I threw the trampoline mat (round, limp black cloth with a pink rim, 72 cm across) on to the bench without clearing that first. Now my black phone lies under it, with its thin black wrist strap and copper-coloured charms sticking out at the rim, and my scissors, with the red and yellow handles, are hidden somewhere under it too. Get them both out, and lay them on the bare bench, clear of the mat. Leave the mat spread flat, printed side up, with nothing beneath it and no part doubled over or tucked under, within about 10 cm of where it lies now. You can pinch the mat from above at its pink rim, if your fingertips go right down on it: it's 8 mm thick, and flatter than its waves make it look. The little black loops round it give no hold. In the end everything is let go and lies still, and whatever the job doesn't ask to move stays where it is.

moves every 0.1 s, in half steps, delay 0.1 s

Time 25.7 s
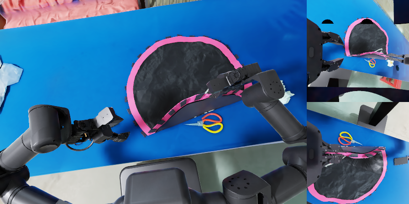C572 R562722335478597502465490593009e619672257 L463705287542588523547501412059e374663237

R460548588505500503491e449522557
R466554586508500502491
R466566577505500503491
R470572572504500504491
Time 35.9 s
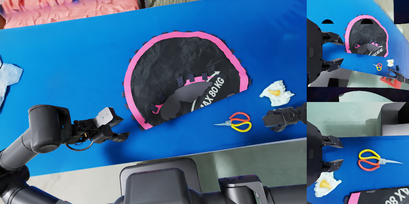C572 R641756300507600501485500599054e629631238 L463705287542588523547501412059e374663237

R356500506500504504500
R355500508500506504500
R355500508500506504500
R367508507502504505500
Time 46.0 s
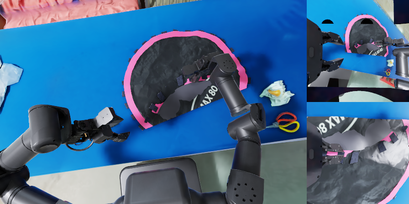C572 R549762369484599503465492593009e582685283 L463705287542588523547501412059e374663237

R500510491496500498491
R501508494498500499491
R501506494497500501491
R501506494
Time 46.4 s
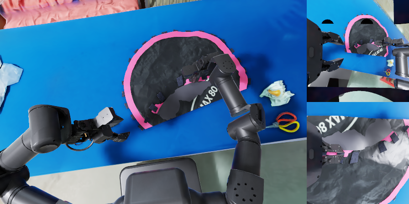C572 R549763369485599503465492593009e582685283 L463705287542588523547501412059e374663237

R501506494
R501506494
R501506494
R501506494
R501506494
R501506494
R501506494
R501506494
R501506494
R501488494
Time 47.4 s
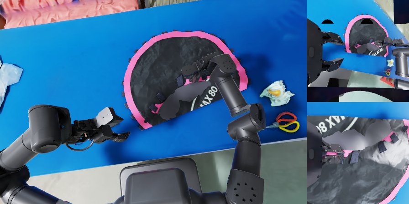C572 R549763368484599502465492593009e582685283 L463705287542588523547501412059e374663237

R503472495
R505436494498500499491
R505408494
R508394484500500500491
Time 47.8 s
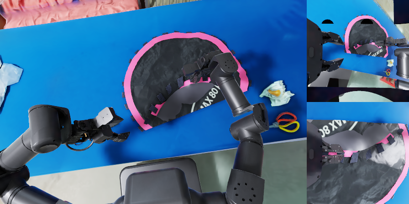C572 R550753365485599499465496594009e587684281 L463705287542588523547501412059e374663237

R513392471
R518400455501500503491
R523408445499500502491e575458471
R527420433e582450463
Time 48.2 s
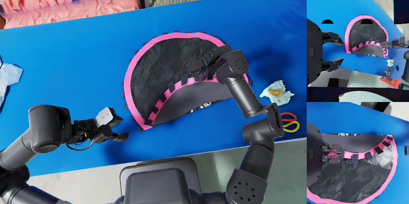C572 R553734355484599496466498594009e598679276 L463705287542588523547501412059e374663237

R535428426500498496491
R536446415
R536456411500500500491
R540472404e577440427
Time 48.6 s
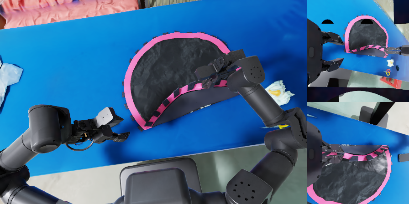C572 R560723338485599495465500594009e614670265 L463705287542588523547501412059e374663237

R540484404498500499491e572428420
R542500398
R541512400
R542532398
